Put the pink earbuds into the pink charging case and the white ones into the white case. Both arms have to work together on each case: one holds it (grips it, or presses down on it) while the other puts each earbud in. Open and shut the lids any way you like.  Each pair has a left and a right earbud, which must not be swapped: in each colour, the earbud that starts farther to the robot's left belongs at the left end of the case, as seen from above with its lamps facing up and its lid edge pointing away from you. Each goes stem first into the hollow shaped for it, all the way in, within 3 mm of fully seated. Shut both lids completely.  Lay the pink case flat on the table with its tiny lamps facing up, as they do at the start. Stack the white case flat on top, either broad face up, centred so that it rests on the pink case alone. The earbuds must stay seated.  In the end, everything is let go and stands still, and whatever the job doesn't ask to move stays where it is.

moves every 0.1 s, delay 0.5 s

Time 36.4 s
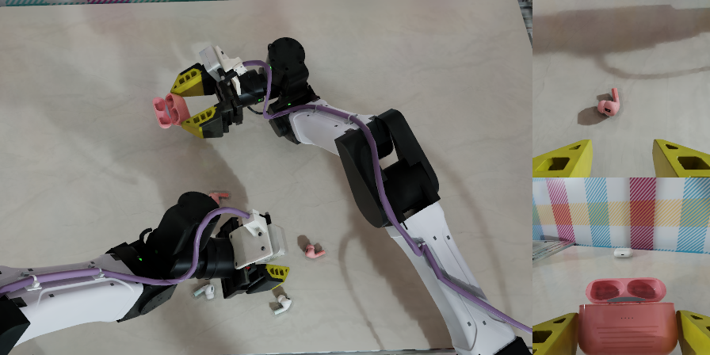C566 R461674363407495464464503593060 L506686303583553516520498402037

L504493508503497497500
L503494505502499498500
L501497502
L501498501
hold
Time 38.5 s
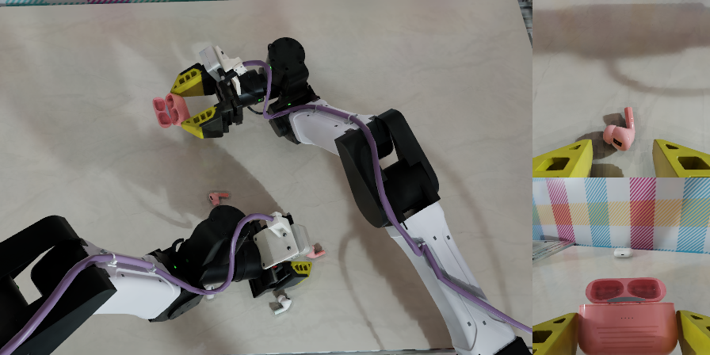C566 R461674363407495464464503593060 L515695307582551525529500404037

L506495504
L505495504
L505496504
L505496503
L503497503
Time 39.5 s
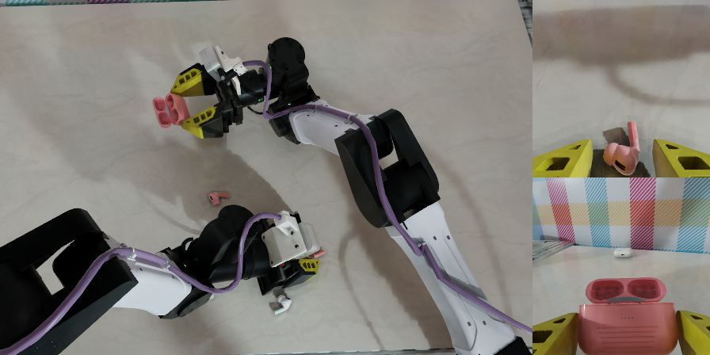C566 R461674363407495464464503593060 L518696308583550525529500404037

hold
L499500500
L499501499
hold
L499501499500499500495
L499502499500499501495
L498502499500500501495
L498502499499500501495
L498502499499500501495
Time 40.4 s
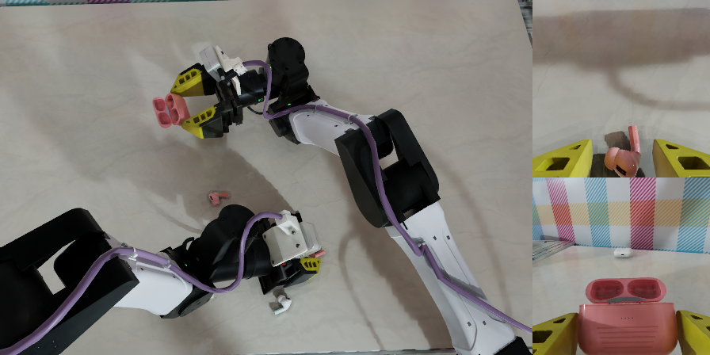C566 R461674363407495464464503593060 L518695309583549525529501404037

L498502499499500501495
L498502500500500501495
L498502500500500501495
L498502499500500501495
L498502499499500501495
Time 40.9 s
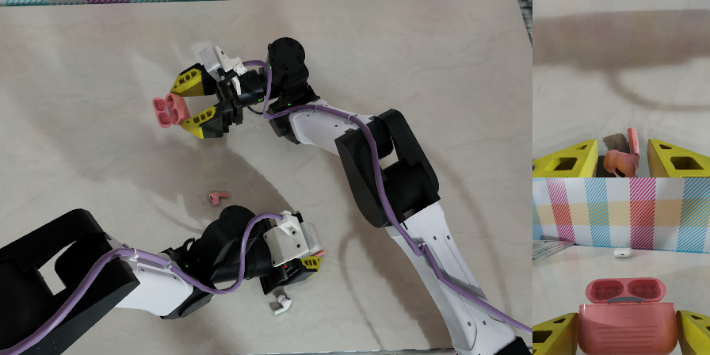C566 R461674363407495464464503593060 L518695309583549526529501404029

L498502499499500501495
L498502499499500501495
L498502499500500501495
L498502499500500501495
L498492499500500501508
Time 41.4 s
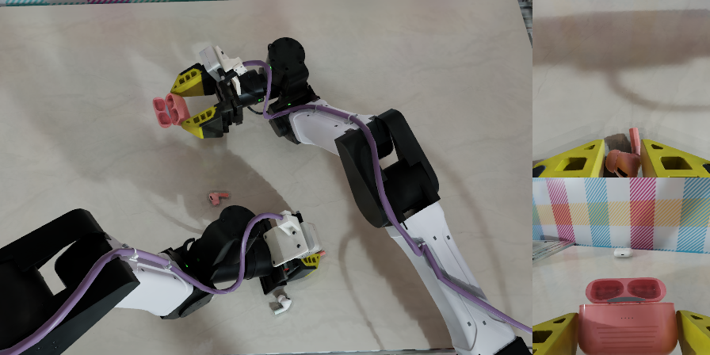C566 R461674363407495464464503593060 L518695309583549526529501404021

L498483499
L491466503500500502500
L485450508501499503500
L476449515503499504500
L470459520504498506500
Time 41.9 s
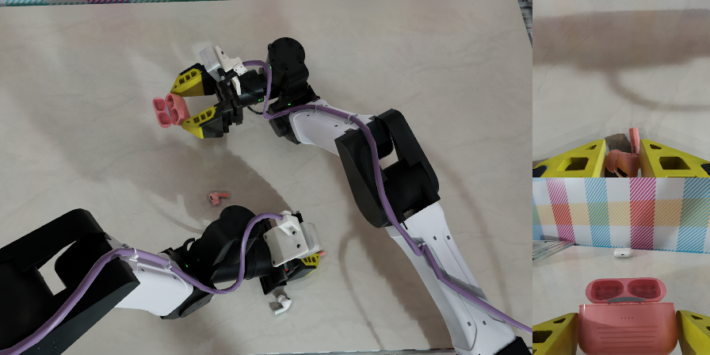C566 R461674363407495464464503593060 L518695309583549526529501404020

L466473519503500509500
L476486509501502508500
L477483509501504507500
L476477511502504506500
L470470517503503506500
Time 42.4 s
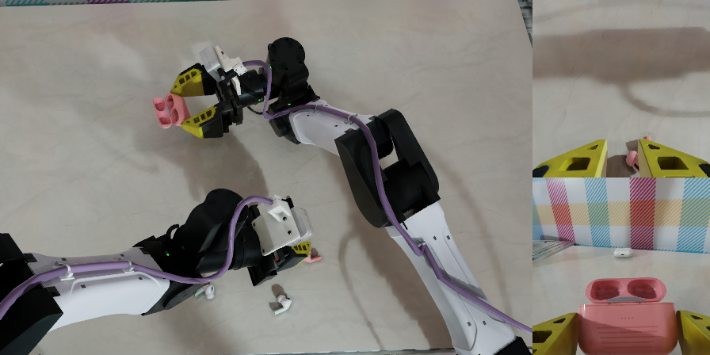C566 R461674363407495464464503593060 L512683311581552529533502406019

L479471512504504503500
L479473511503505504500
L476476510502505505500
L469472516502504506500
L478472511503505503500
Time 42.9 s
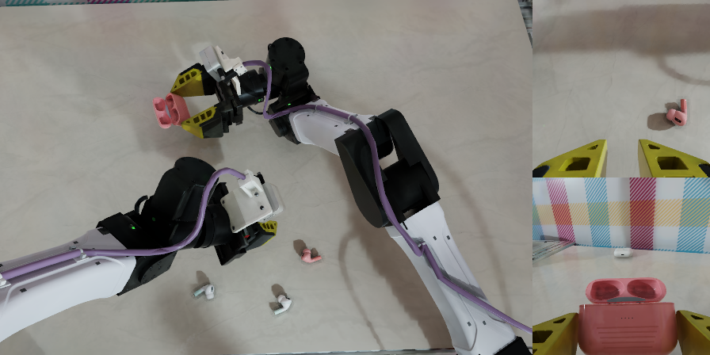C566 R461674363407495464464503593060 L499680318572562532537505407019

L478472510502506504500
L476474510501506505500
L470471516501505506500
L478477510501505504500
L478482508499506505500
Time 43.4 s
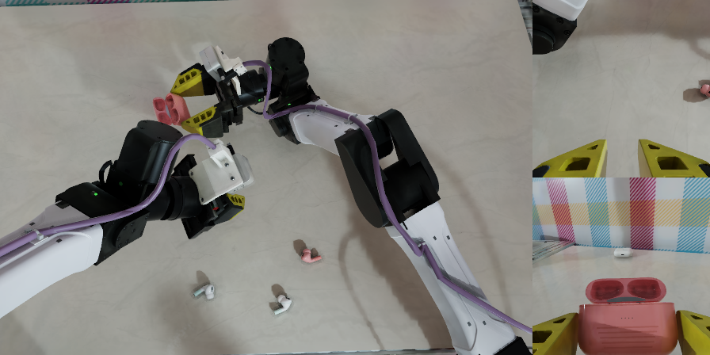C566 R461674363407495464464503593060 L487674325565568534539509408019

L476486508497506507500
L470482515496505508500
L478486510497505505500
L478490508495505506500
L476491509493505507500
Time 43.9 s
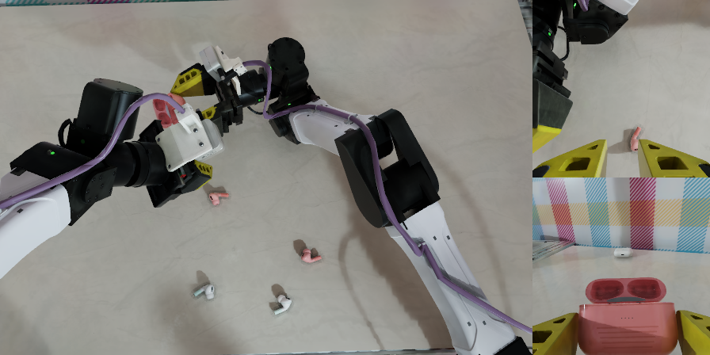C566 R461674363407495464464503593060 L475665333559573535538514409019

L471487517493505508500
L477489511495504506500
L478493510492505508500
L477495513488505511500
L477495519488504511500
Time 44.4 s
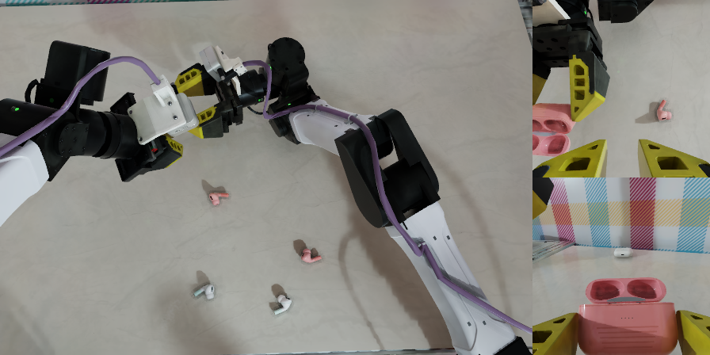C566 R461674363407495464464503593060 L465660339552579534537515408019

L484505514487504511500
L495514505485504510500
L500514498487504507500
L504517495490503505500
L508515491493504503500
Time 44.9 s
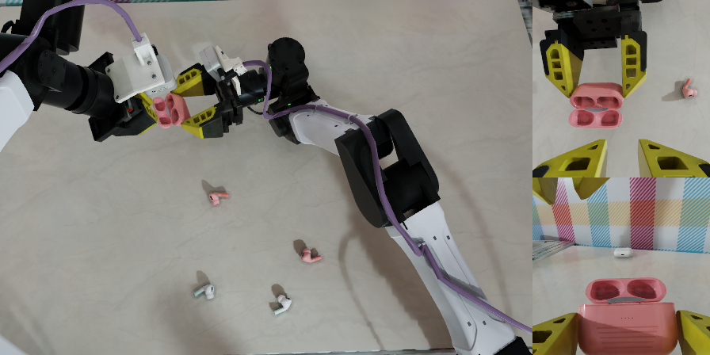C566 R461674363407495464464503593060 L456655351545585528535513407019

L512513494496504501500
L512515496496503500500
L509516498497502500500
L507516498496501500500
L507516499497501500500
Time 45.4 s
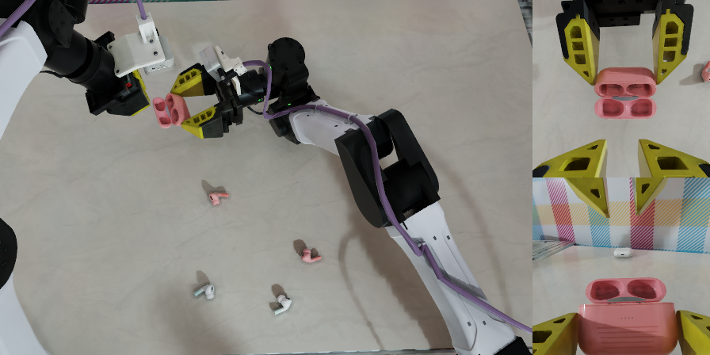C566 R461674363407495464464503593060 L453659356537591518533506406019

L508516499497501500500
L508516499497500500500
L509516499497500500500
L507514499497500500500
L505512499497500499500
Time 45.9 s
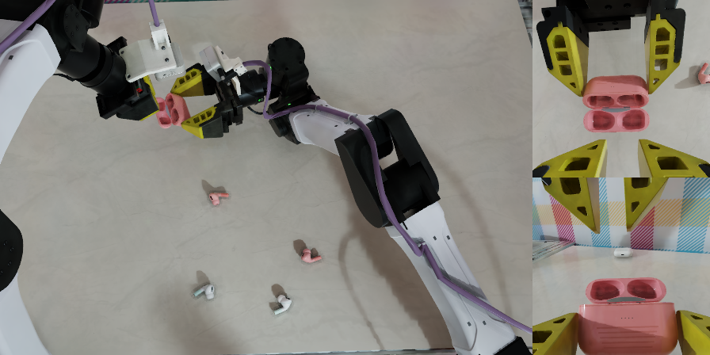C566 R461674363407495464464503593060 L455661356536592517531505405019

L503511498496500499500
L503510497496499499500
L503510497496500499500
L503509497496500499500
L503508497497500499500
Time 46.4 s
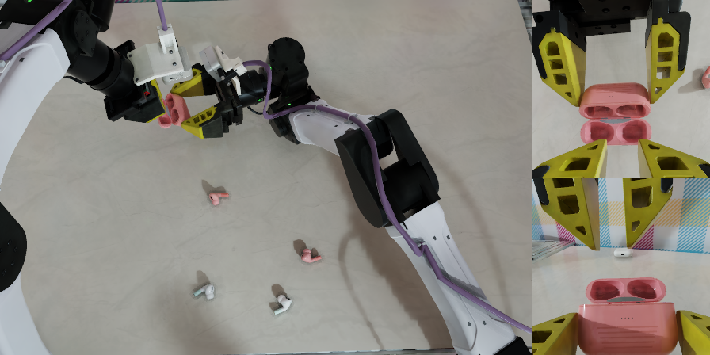C566 R461674363407495464464503593060 L457663357536592517530506405019

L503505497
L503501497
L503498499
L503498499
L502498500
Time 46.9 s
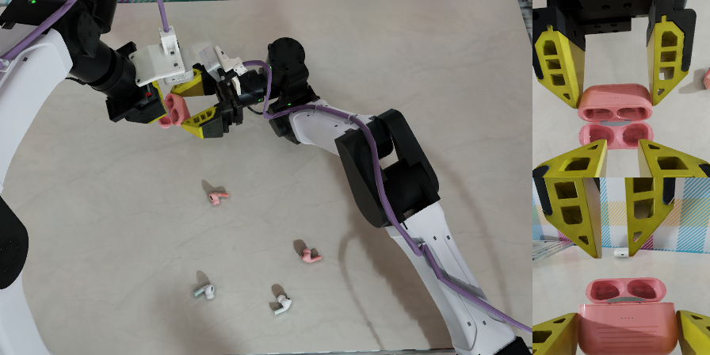C566 R461674363407495464464503593060 L457665357536592516530504405019

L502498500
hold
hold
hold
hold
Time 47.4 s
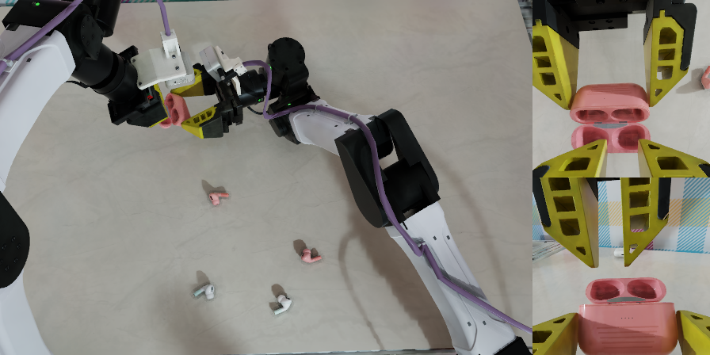C566 R461674363407495464464503593060 L458666356536592514531503405019

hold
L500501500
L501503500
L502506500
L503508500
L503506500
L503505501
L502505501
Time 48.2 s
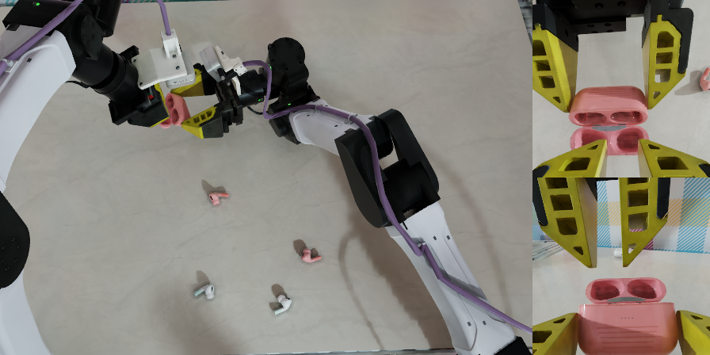C566 R461674363407495464464503593060 L458666356537592514531502405019

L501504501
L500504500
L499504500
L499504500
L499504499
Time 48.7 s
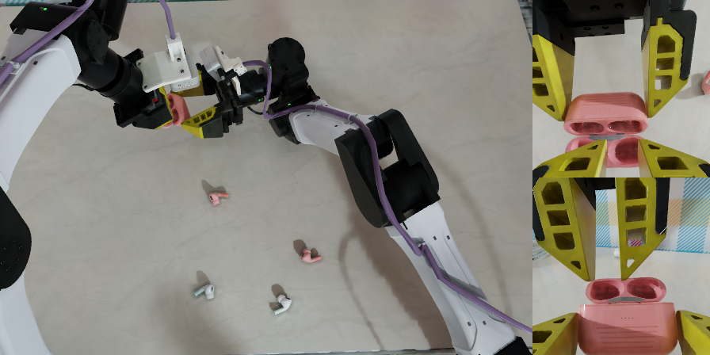C566 R461674363407495464464503593060 L459668356537592514530503405019

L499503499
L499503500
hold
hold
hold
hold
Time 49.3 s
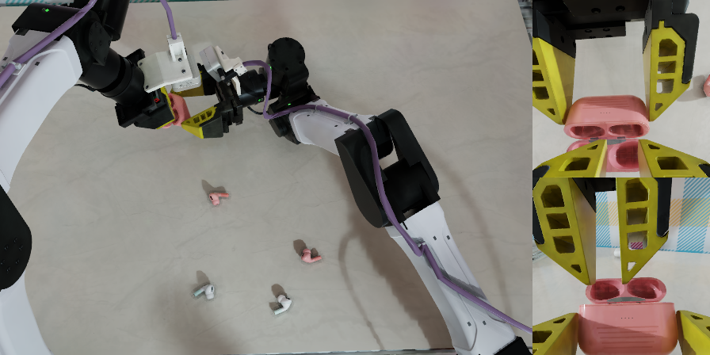C566 R461674363407495464464503593060 L460668357537592515530503405019

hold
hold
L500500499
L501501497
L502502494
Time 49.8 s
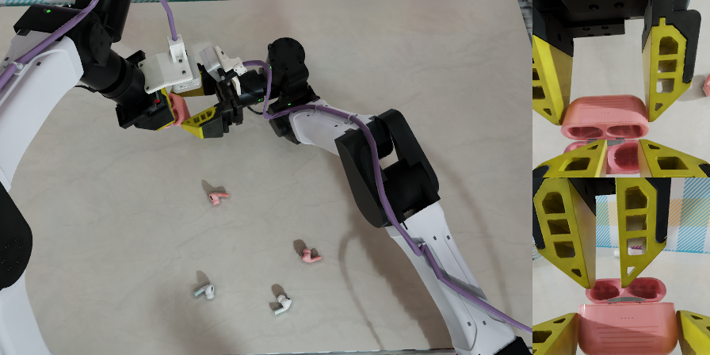C566 R461674363407495464464503593060 L460669356537592514530502405019

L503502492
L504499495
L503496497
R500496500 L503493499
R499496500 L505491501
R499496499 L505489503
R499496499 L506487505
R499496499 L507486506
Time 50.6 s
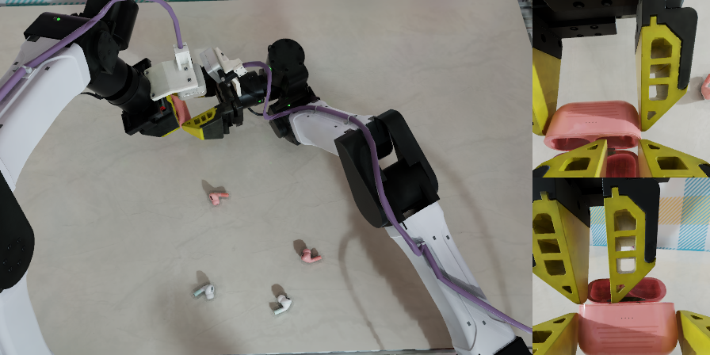C566 R461675363407495464464504593060 L461672355537592513530501405019

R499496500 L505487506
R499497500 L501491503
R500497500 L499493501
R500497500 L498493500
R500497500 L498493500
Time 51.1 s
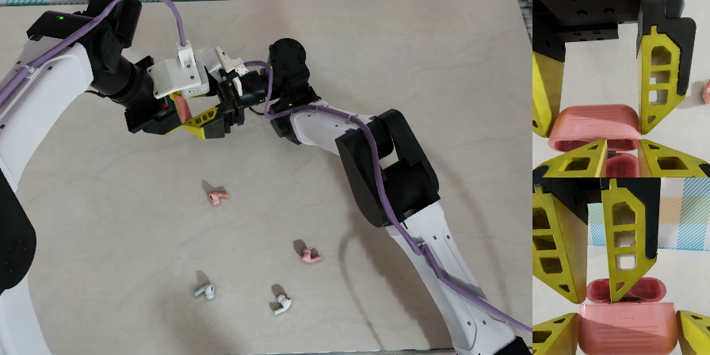C566 R461675363407496464464504593060 L463671356537592514531502405019

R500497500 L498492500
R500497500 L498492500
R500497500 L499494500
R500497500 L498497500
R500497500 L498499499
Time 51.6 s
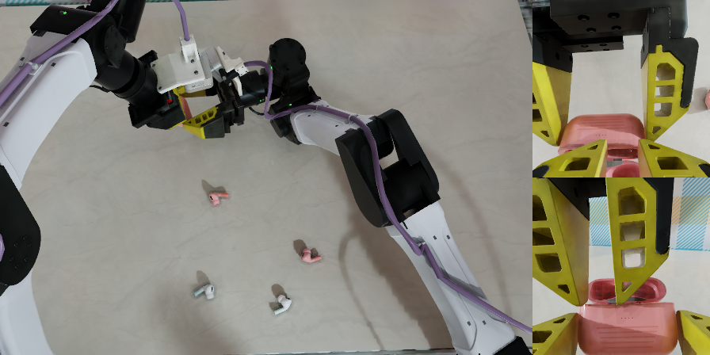C566 R461675363407495465464504593060 L464670358538591515530503405019

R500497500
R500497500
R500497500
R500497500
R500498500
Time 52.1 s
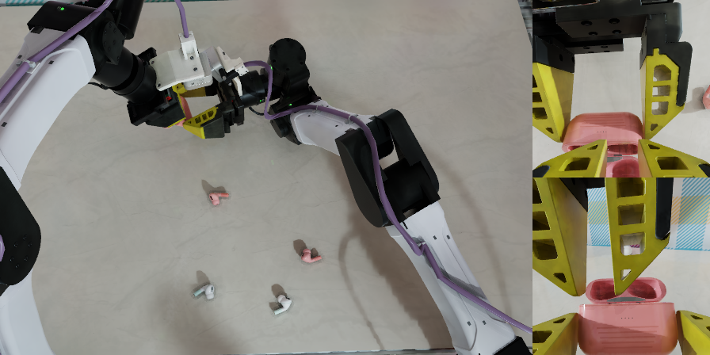C566 R461675363407495465465504593060 L464669357538592514530503405019

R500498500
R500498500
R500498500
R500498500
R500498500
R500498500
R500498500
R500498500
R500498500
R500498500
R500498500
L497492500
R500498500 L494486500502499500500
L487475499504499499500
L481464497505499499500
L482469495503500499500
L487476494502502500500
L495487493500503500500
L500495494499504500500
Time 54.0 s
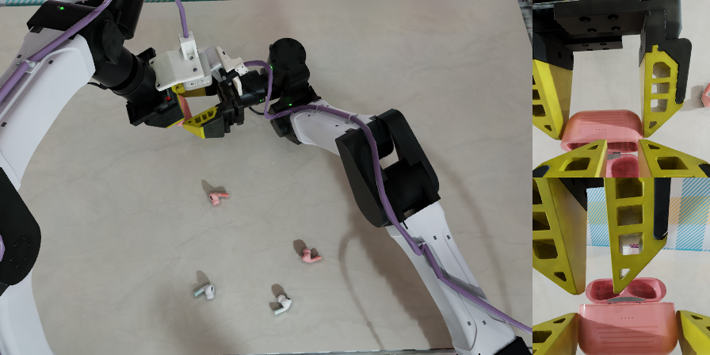C566 R461675363407495465465504593060 L463669357537592514530502405019

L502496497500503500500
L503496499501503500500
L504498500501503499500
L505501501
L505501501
